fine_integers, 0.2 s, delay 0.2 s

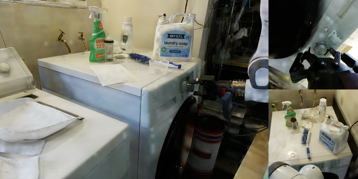R 436 -123 -79, 96 19 -20, 5 57 82, 82. Camera 90 641 216, 64 -67 -37, -71 -70 4
43608,-12314,-7862,7107,17060,8448,8214

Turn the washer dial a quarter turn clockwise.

43771,-12187,-7580,6905,16967,8355,8207
